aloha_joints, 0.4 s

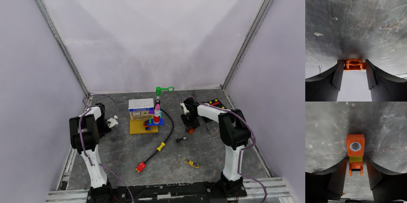R joints 16 117 80 -42 2 4, 372 -201 16, 18 3 -98, 21 -98 1, 45. L joints 10 122 84 -56 -10 67, 354 430 14, -8 16 -98, -85 -53 -1, 51. Camera -123 67 893, 65 -2 -76, -5 -100 -2
[0.173, 2.125, 1.475, -0.982, -0.178, 1.170, 0.59, 0.273, 2.044, 1.393, -0.741, 0.043, 0.063, 0.52]

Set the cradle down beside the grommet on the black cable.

[0.173, 2.125, 1.474, -0.980, -0.178, 1.172, 0.13, 0.273, 2.044, 1.393, -0.741, 0.042, 0.058, 0.00]
